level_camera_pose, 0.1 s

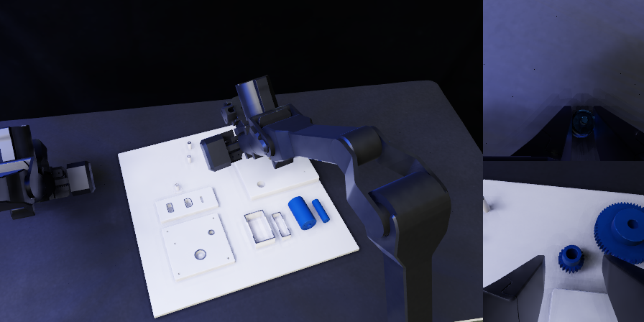R -9 659 619, -31 70 64, 90 -1 44, 33. L -392 716 553, -15 76 64, 97 -1 24, 10. Camera 734, -1 76 65, 100 1 0
R498665405469570564590499544033 L402679388485576564597499524010

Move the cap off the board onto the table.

R498666406470570564590499543037 L402680388485576563597499525005
